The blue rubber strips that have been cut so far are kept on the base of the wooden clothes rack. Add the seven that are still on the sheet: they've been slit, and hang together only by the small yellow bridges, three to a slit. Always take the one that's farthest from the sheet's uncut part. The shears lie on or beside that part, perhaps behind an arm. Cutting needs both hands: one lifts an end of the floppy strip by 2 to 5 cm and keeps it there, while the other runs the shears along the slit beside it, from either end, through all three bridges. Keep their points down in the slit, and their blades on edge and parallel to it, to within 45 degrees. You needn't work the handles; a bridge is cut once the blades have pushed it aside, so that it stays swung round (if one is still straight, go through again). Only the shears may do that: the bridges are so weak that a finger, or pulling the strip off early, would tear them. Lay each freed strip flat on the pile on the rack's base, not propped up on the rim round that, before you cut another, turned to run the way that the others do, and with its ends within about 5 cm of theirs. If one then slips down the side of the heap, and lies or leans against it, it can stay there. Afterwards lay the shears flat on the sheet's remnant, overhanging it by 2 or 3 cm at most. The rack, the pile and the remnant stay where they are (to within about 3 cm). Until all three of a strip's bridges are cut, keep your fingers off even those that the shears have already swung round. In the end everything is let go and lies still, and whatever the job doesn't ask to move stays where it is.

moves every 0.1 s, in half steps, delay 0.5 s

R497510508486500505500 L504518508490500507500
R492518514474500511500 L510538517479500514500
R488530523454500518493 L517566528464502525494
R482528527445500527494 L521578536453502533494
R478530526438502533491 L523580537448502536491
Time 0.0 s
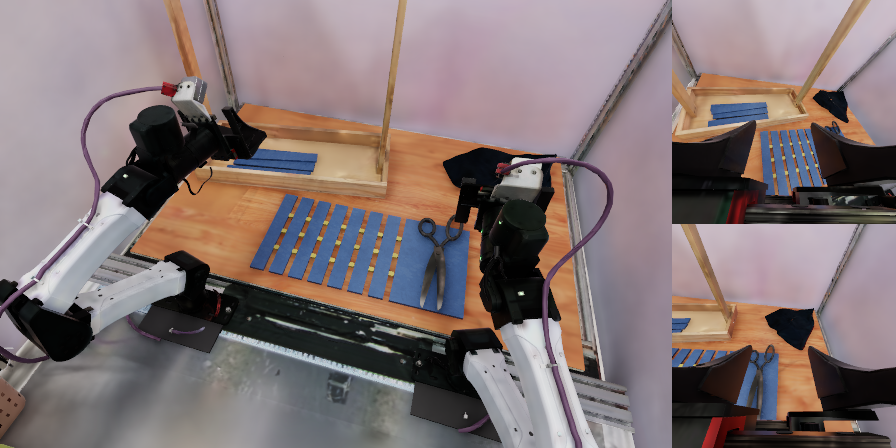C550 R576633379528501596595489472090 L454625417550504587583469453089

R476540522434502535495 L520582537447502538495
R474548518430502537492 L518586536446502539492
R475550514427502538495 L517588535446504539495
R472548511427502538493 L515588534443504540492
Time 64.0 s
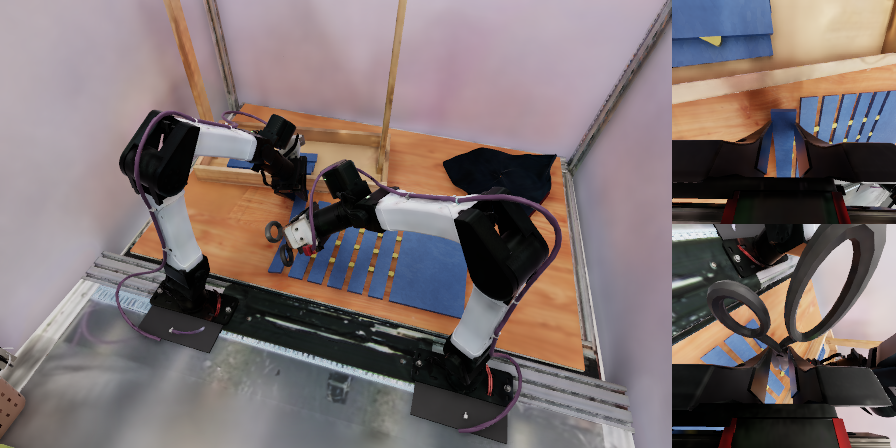C550 R471671383413549496457430557026 L476696436539584536591469474036

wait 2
R501502508
R502502517
R501502516
R501500516
R497492510
R494486508
R494482515
R494480521
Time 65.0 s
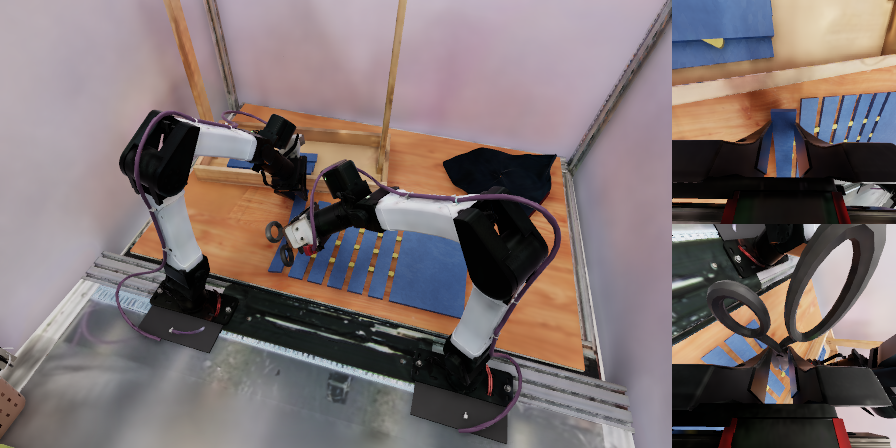C550 R472672383413549495457430558026 L476696436539584537591469474036

R496482519
R499488514
R499496504
hold
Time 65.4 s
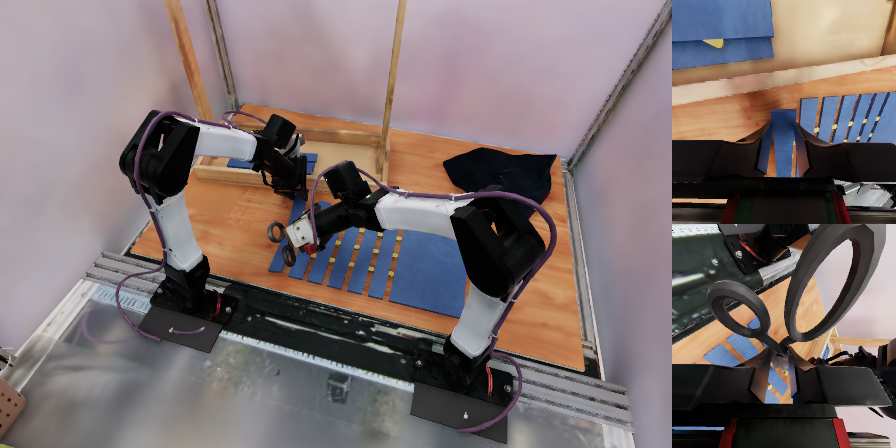C550 R472674384414550495457432559026 L476696437539584537591469474036

R497496500
R498496503
R496492509
R494488515
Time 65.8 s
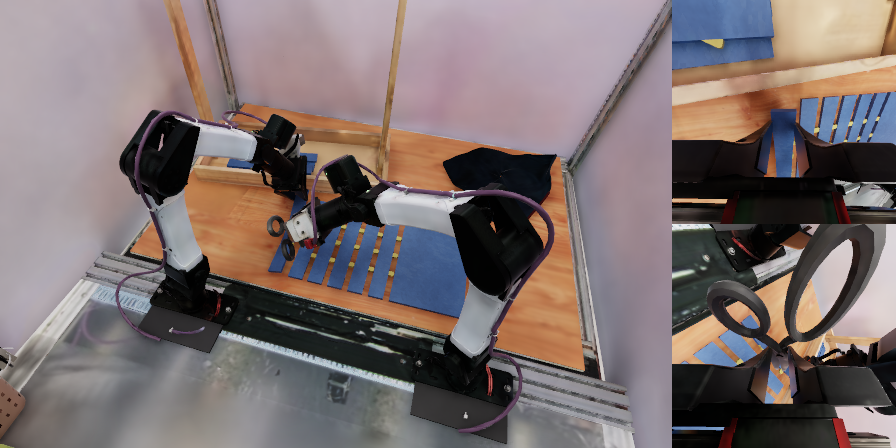C550 R472671387413549496458430558026 L476696437539584537591469474036

R496490515
R500494510
R502498504
R502498504
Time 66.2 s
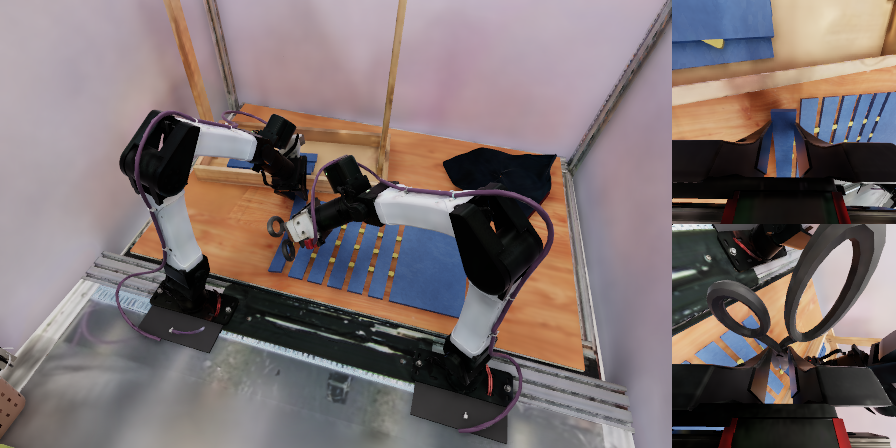C550 R472672387413549495457430558026 L476696437539584537591469474036

R502498504
R502498504
R501496508
R500494513
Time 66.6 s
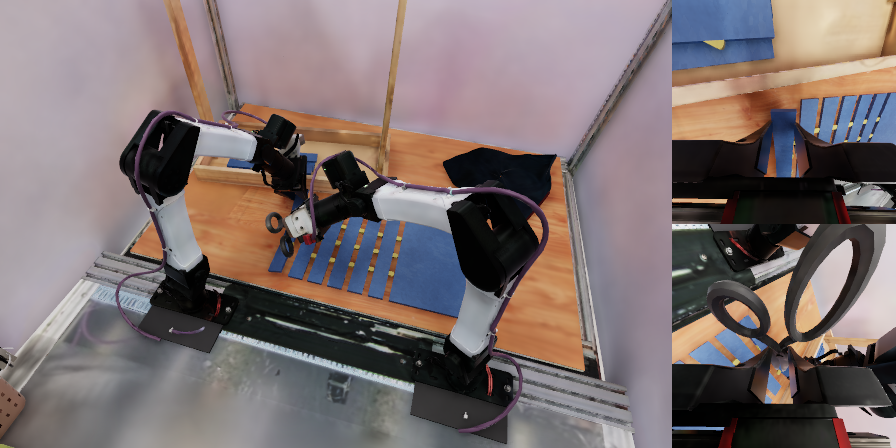C550 R471670388413549495457430558026 L476696437539584538592469474036

R500496513
R500498510
R499496514 L498502496
R500494517 L498502496
R500494523 L500502497
R501494526 L501502496
R500494523506502502490 L501502496
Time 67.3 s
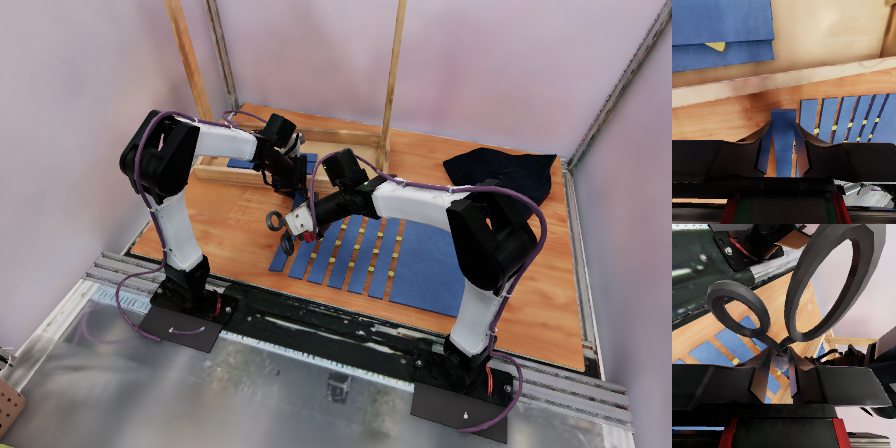C550 R471670389413549494457431558026 L476696437539584538592469474036

R501494518509502502490 L499502494
R501494516509502502490 L499502494
R499492514509502502490 L499502494
R502492521509502502490 L499504494
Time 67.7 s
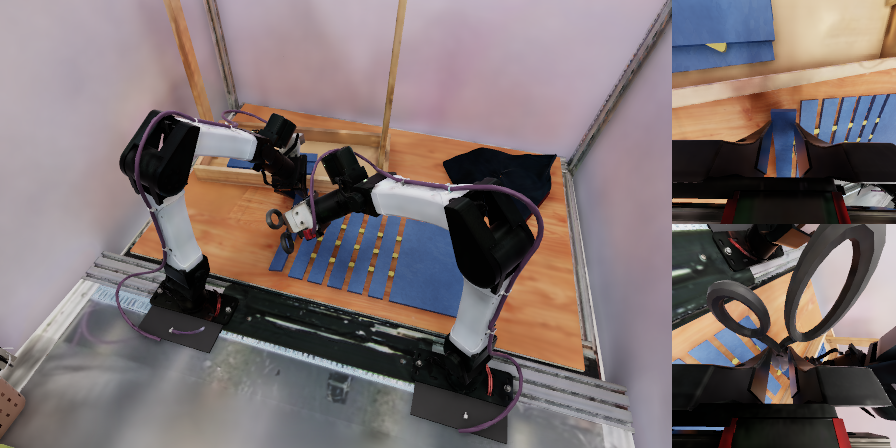C550 R471670390413549493457432559026 L476696437539584538592470474036

R503492530509502502490 L499502494
R512478521509502502490 L499502494
R520464507509502502490 L500502493
R533466489509500502490 L499502494
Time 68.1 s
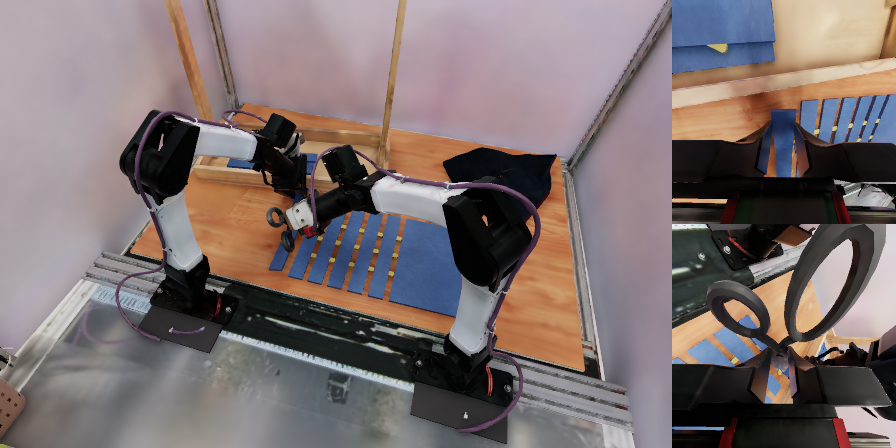C550 R471670390413549493457433560026 L476696438539584539592470474036

R541470475507498500490 L498502496
R545472463506498502490
R547484457
R536502455
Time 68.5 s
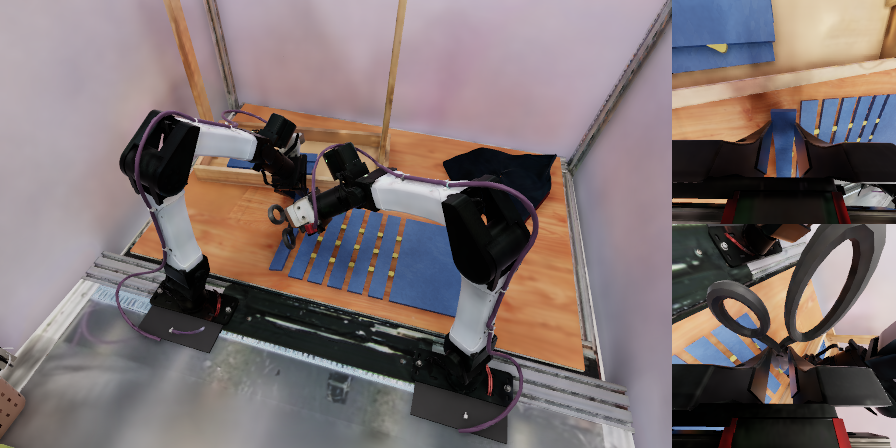C550 R472670392413549494457432560026 L476696437539584538592470474036

R531516455492496497490
R527518458490496497490
R528516456491496498490
R529512457491498498490
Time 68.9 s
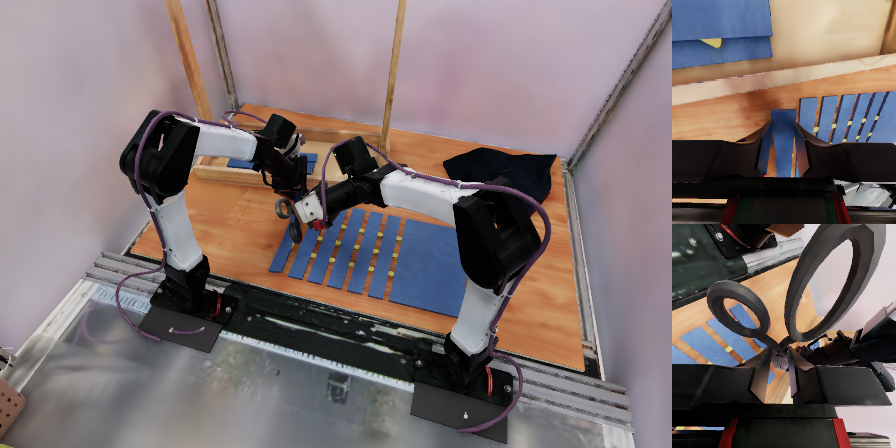C550 R477665394413548498459428556026 L476696436540584537591469474036

R528506456493496500490
R525506456492496501490
R524508458492496501490
R518512459490496500490
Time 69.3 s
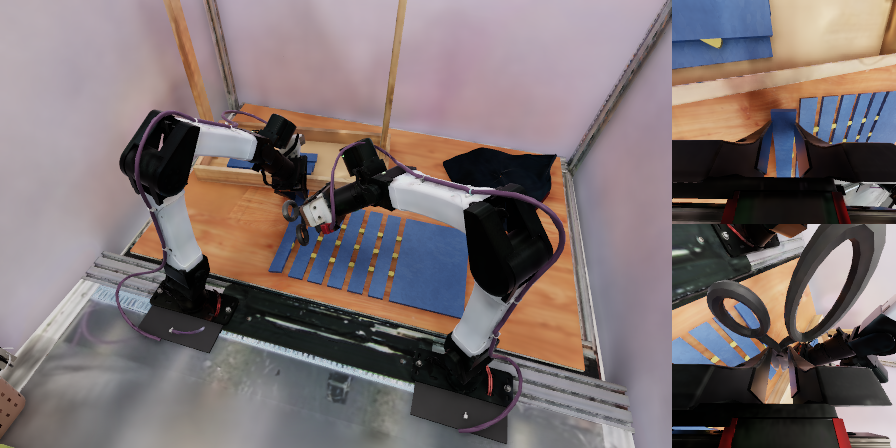C550 R480665392413549498458428555026 L476696436540584537591469474036

R513512462490496500490
R509512464490496500490
R509512464490496500490
R509512464491496498490
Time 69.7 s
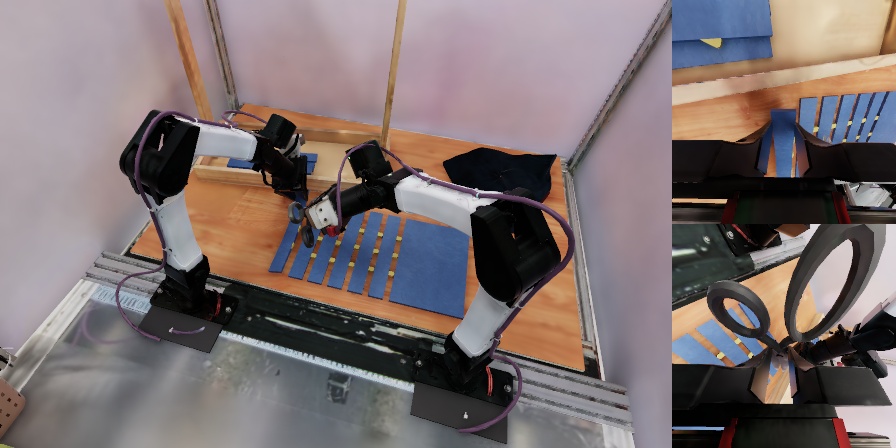C550 R483665391413549499459427555026 L476696436539584537591469474036

R508510469491496498490
R506504479493498500490
R502502491
R501504496
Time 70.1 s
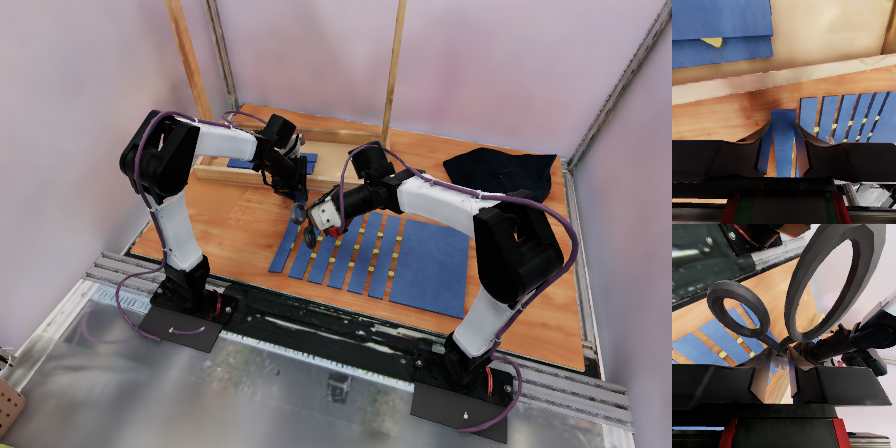C550 R484665390413549499459428555026 L476696436539584537591469474036

R498504499
R500504500
hold
hold
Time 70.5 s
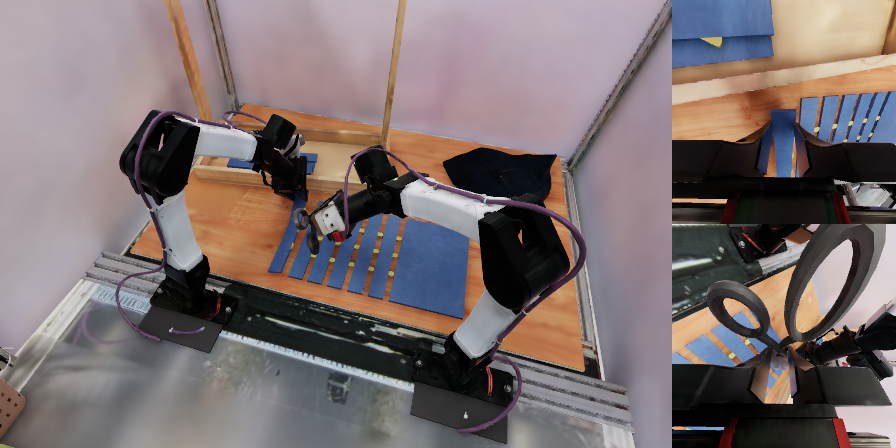C550 R485666387413549496458429557026 L476696436539584537591469474036

L487474500502508507490
L471450499503514512490
R499502494 L453412500507528528490
R498502486 L444372505510538537490
R496500479501500498490 L449358512515546546490
R492496474 L456370505517552555490
R489488472507498500490 L459390492512554564490
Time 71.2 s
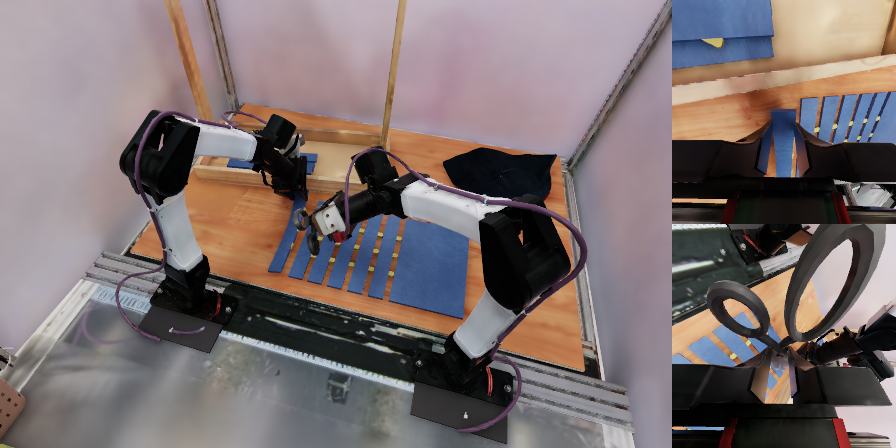C550 R485666386413549496458430557026 L476696436539585536591470473036

R489488474510500500490 L459404485509556569490
R490492473510502500490 L462410487509556572490
R490494473511504498490 L459416492508554573490
R489498472511504498490 L455416494508552576490
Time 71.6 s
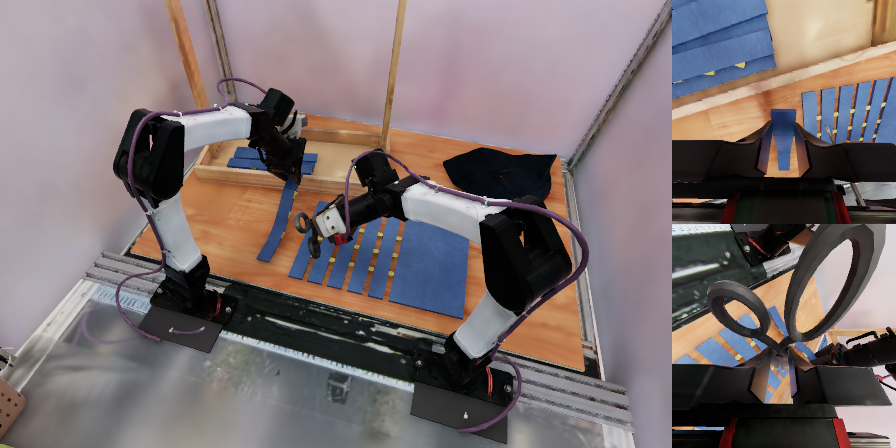C550 R486667384413549494457432559026 L472679440533586538589485457036

R489496474511506498490 L455410497509552574490
R490496477511506498490 L448414509510552577490
R490496480513508500490 L441422519510552577490
R490496480513508500490 L423444547506550582490
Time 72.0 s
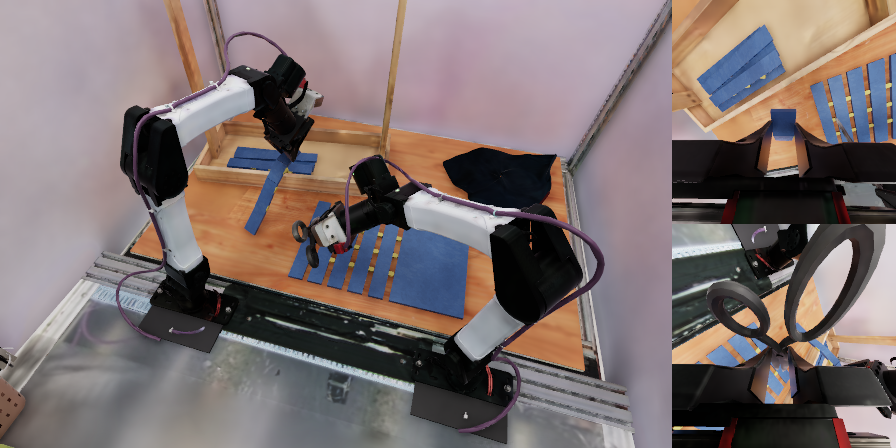C550 R484667377413548491456432558026 L471661442521588542576513436036

R490496480513508500490 L409464572504548582490
R490494483513510502490 L396480600501548586490
R489494484513510502490 L388490621501546586490
R490492490513510502490 L399530602495540571490
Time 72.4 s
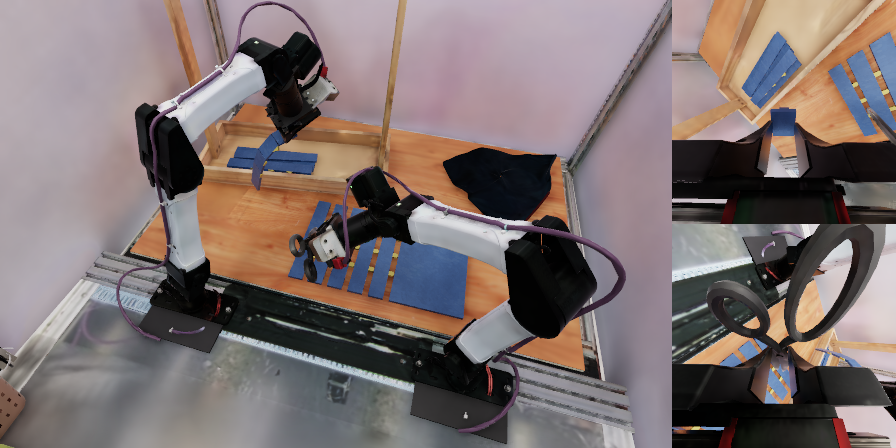C550 R483667369413549490455432558026 L470647444508588548551538423036

R489492494513510502490 L419564579490534557490
R490490500515512504490 L451602549485524536490
R490494503515512504490 L473622530483518522490
R490492503515512504490 L525600531489516502490
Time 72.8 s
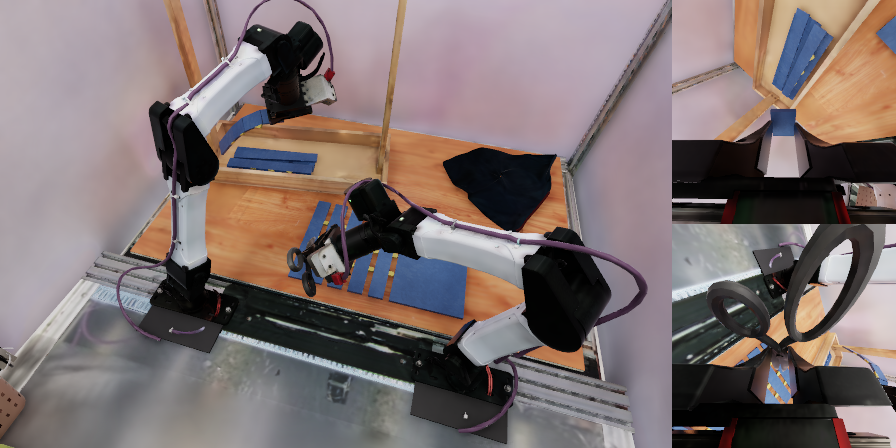C550 R483667362414549488454432557026 L460642455491585551518552416036

R488490506514512505490 L568582536491518486490
R489488514514512505490 L602572541490518473490
R489488522514512505490 L617574540487520468490
R489486529515512504490 L619574538483522462490
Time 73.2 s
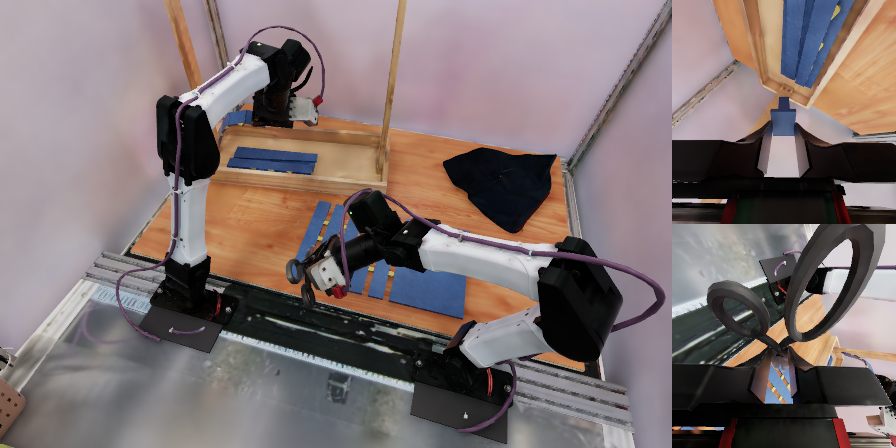C550 R483668356414549488454432557026 L449655465477586546492546411036

R487486530516512505490 L610574537481520458490
R489488529516510505490 L590580537479520457490
R489486529516510505490 L577584537479520457490
R490488527515510504490 L557578535477516463490
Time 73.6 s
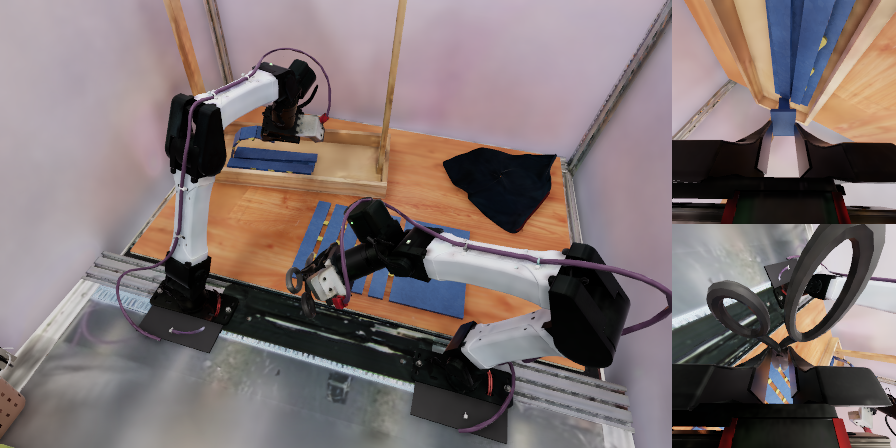C550 R483669352413549488454432557026 L456670469483589542488541409036

R493490522510508503490 L544570535477512470490
R495494516507506500490 L535560531477510478490
R497498510 L532556521476510482490
R496500505 L519538504478508489490
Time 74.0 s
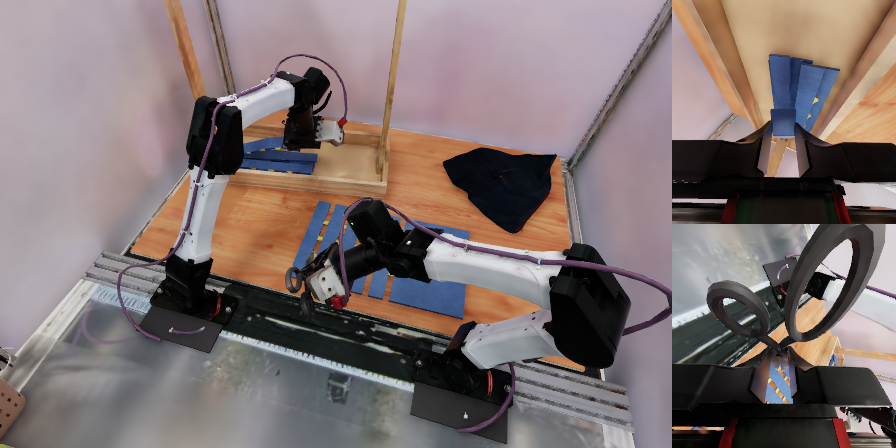C550 R483668353413548490455431557026 L471682474503594535487535407036

L509522492482506494490
L500510483485506496490
L500506483488504496490
L499506484488504496490
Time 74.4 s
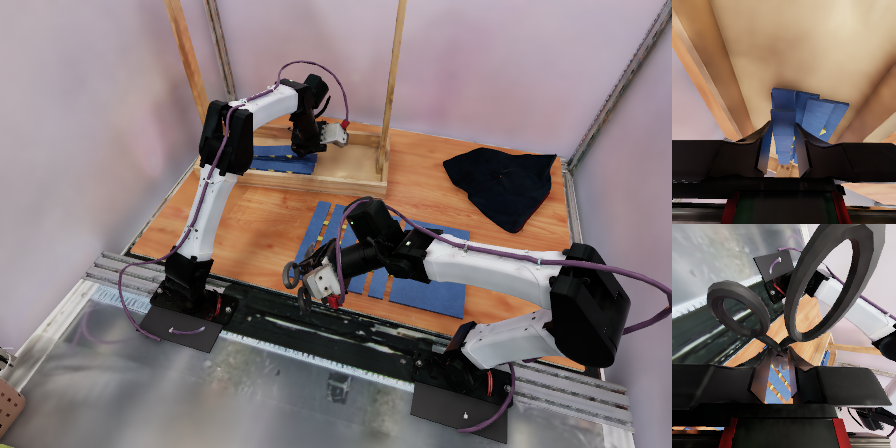C550 R482667356412548495458428555026 L477694481517595527488529405036

R497496500 L498506486490502497490
R498494499 L497506488490502497490
R498492499 L497506490493500500490
R500494500 L498508493
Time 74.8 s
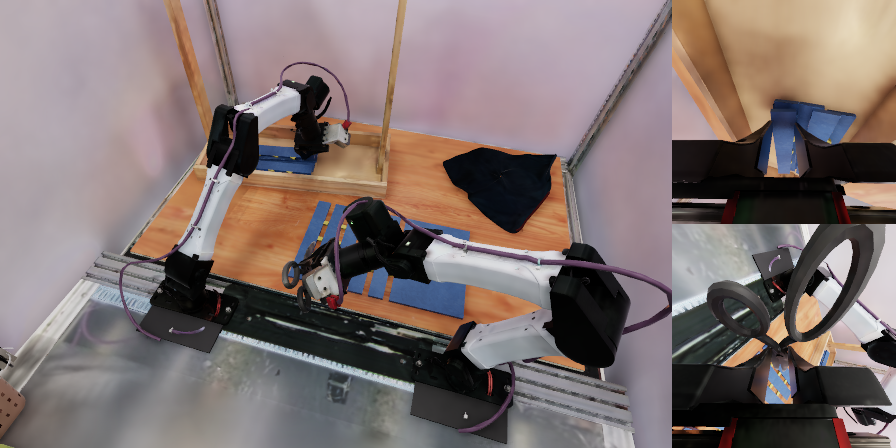C550 R482667356412548496458428555026 L479697482520595523487526404036

R498494499 L496508495
R498494499 L497504498
R500494500
R500494500
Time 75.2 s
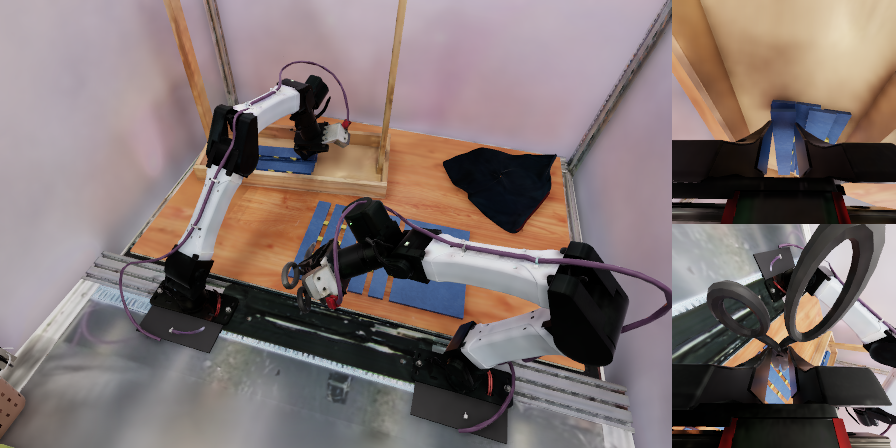C550 R482668356413549496457428555026 L479697481522595520486524404036

R499494502 L499500502500500500514
R500494500 L499500502500500500509
R498494499 L499500502500500500508
hold
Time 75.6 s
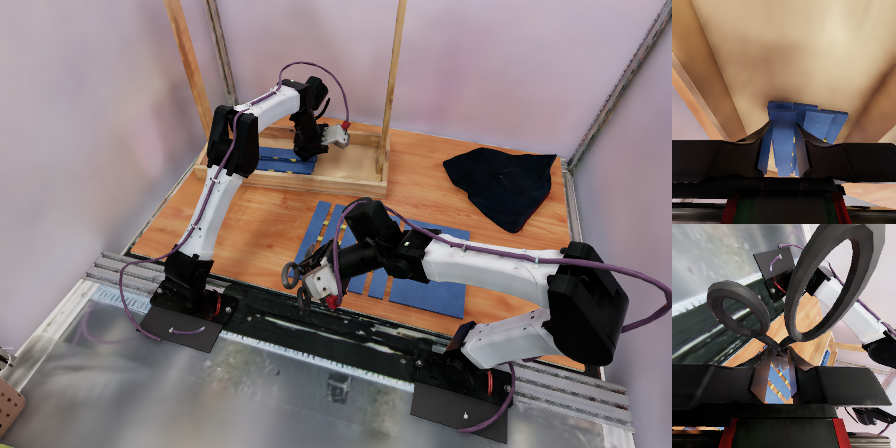C550 R482668356413549496457428555026 L479697481521596518485522404036

hold
hold
hold
L500472493
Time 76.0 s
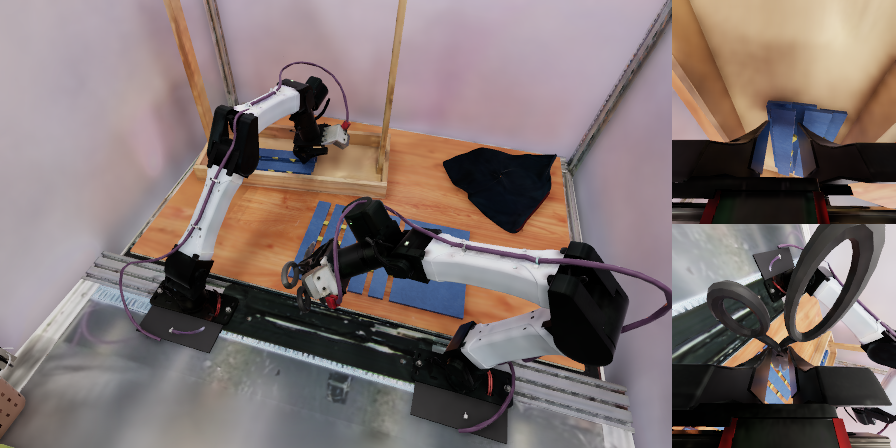C550 R481667356413548496458428555026 L479697480521596518485521403045

L499446484
L497408463500494500500
L498372446500488497500
L504380431498466496505
L506394425499448494505
L513422420496432495508
L510456416491424496505
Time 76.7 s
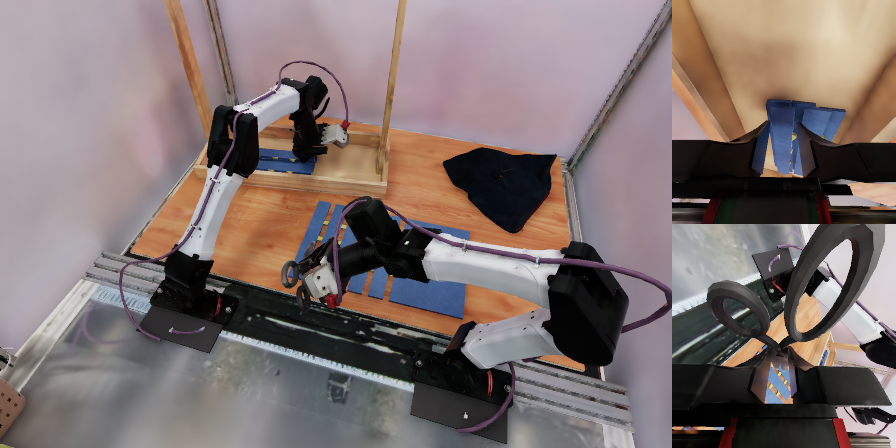C550 R481667356412548496458428555026 L479696480521596517485520403045

L505476416487420498507
L501484418487416498500
L501476421490416500505
L503466422492416497500
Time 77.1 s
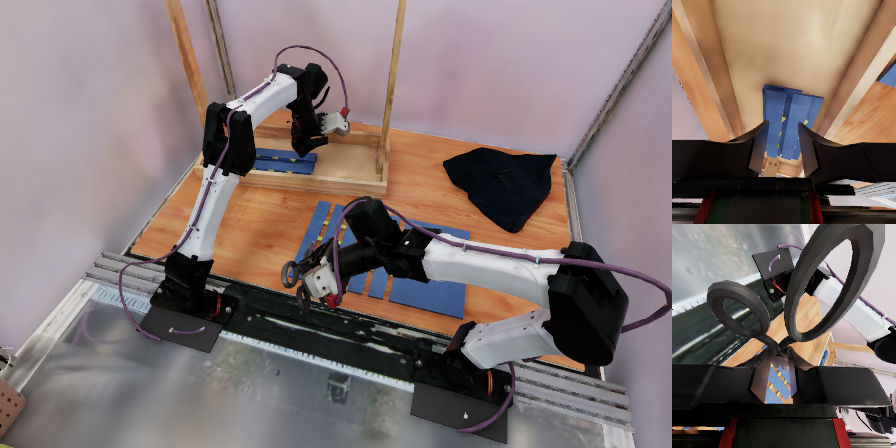C550 R481667356413548496458428555026 L479685473520596517500518402049

L506462422495416496500
L504464421492416497500
L503466422492414497500
L503470422492414497500
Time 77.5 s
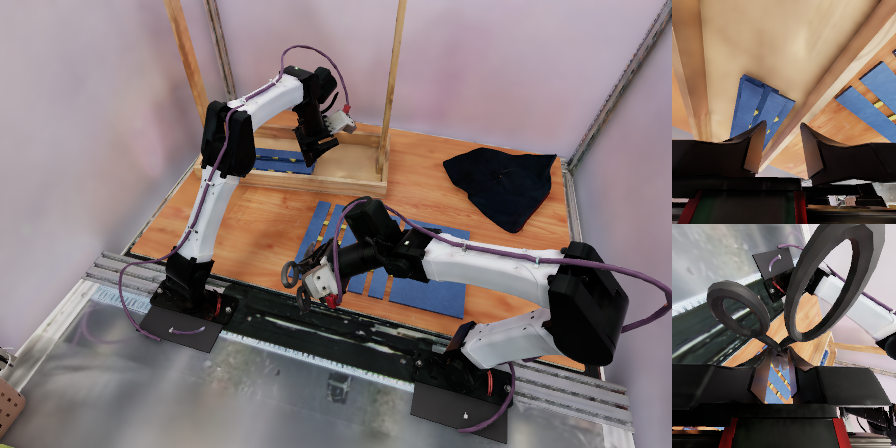C550 R481667356413548496458428555026 L481685462515598515534509407057

L504478418491416498500
L506482418493416500500
R500512500 L522512434497434500500
R500526500 L532542447500452500500
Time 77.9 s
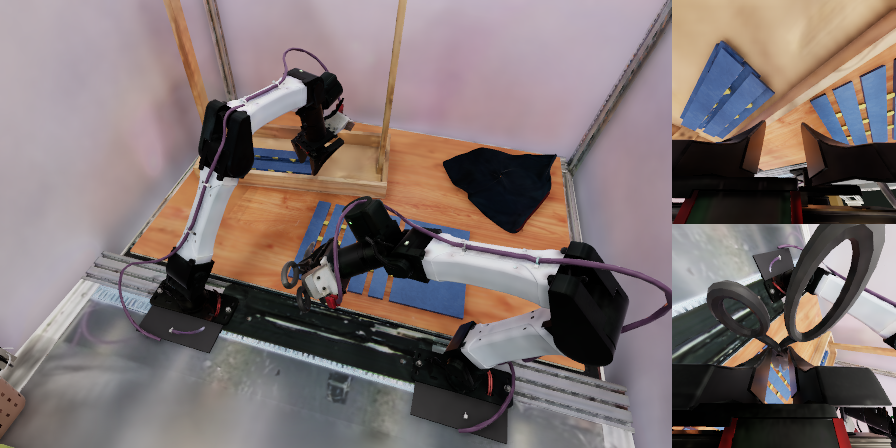C550 R481667356413548496457428555026 L483683452510599513567503426058

R500540500 L538562466504470501500
R502554501 L540566483508482499500
R503556500 L531542498511490498500
R506556499 L518528506510494500500
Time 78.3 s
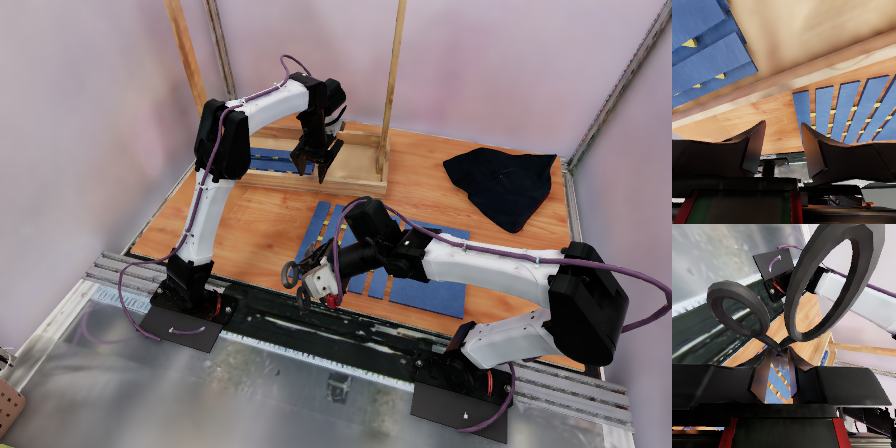C550 R481667356413548496458428555026 L485683441506599509590499456058

R506546499 L504518505508496503500
R504538501 L497516500506498505500
R506540499 L494516498505498506500
R507542498 L492516497504500508500
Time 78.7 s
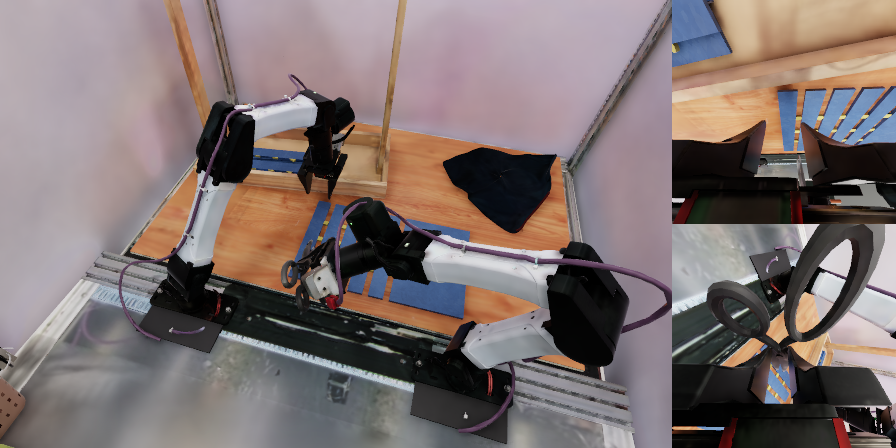C550 R481667356411546496459426554026 L490691434505600507595498469058

R507540498496500495490 L492510497502500507500
R506528499 L496504499
R503510502 L498502499
R499494504
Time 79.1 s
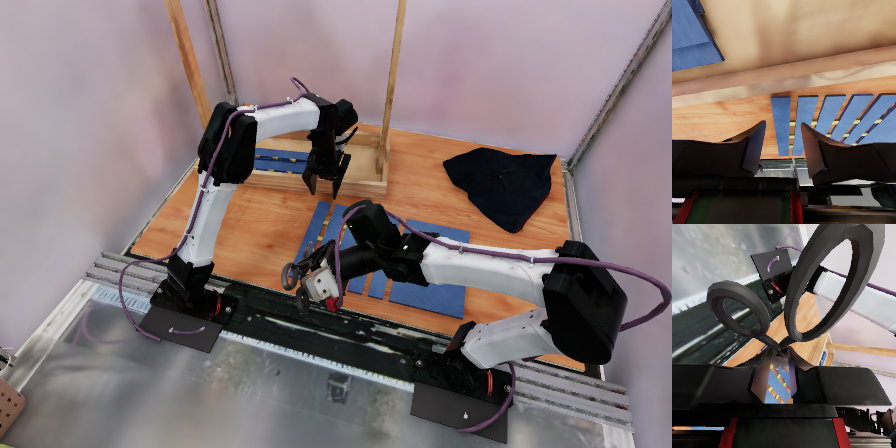C550 R481669356411546496459426553026 L492693435507599510596496471058

R499492504
R499496502
hold
hold
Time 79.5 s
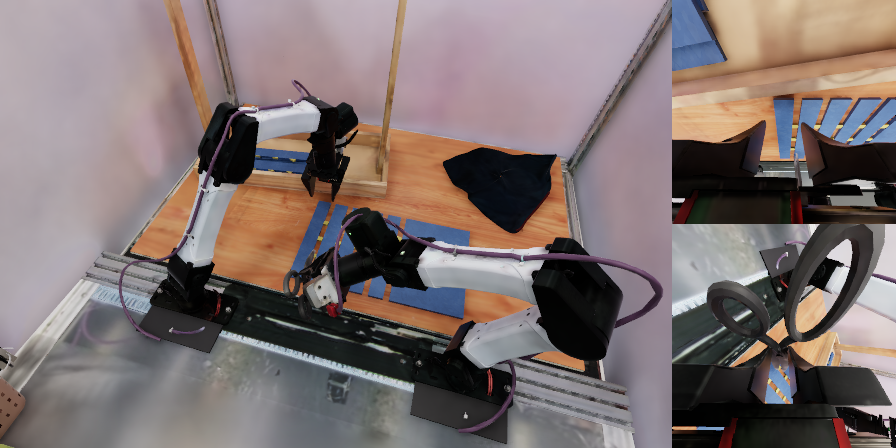C550 R482675355413549495457429555026 L491694435504599511596499471058

hold
R497498488 L501518496500500500489
R492498477 L502534494500500500489
R490498473 L502542494500500500491
